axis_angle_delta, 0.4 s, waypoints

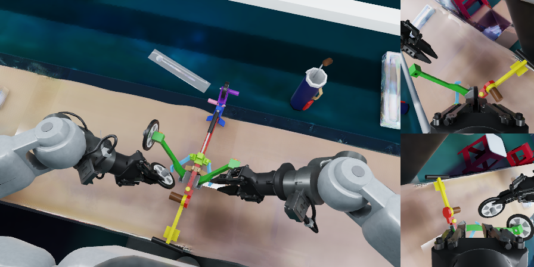R 266 -39 233, -9 72 -68, 37 66 65, 32. L 248 102 200, 1 -64 -77, -70 54 -46, 8. Camera 136 -28 1060, 28 7 -96, 24 -97 0

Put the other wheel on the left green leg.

right position: 0.0 0.0 0.0; gripper: 3.1
left position: -0.8 -8.7 1.7; rotation: 0.13 0.04 -0.99 15.0; gripper: 0.0
